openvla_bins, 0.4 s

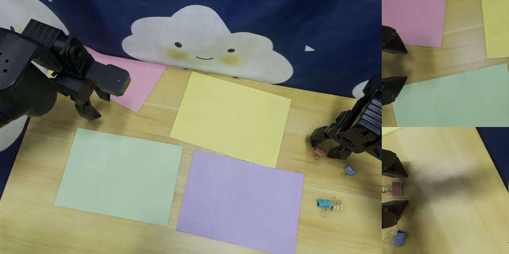R 352 54 791, 1 30 95, 80 57 -18, 40. L -226 -54 740, 0 29 96, -40 88 -27, 39. Camera 793, 0 -29 -96

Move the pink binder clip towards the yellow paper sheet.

127 128 129 129 127 128 32 128 128 128 128 128 128 93
